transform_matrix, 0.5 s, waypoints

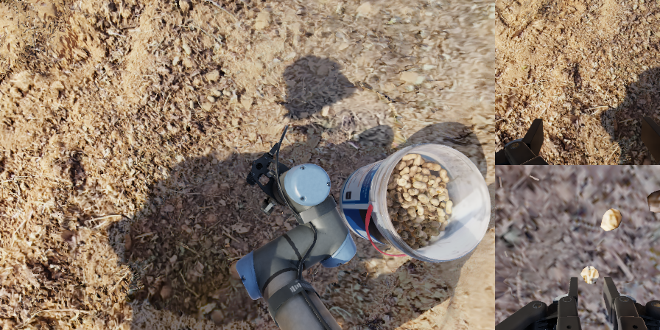R 491 -179 35, -1 0 -100, 79 -61 0, 25. L 372 338 461, 46 -1 -89, 1 -100 2, 88. Camera 456 7 868, 13 -14 -98, -2 -99 14
right matrix: 0.613 0.790 -0.007 0.491 0.790 -0.613 -0.003 -0.179 -0.007 -0.004 -1.000 0.035; gripper: 0.025
left matrix: 0.888 0.015 0.460 0.372 0.021 -1.000 -0.008 0.338 0.460 0.017 -0.888 0.461; gripper: 0.088

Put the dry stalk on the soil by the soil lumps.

right matrix: 0.512 0.859 -0.004 0.484 0.859 -0.512 -0.001 -0.261 -0.003 -0.003 -1.000 0.207; gripper: 0.012
